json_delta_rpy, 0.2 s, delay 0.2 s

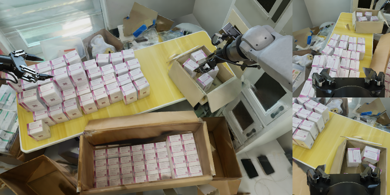R 667 -246 215, 35 35 -87, 70 -72 0, 83. L 596 333 334, 36 -57 -74, -85 -53 -1, 84. Camera 119 8 997, 46 -2 -89, -5 -100 0

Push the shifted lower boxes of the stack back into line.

{"done": true}
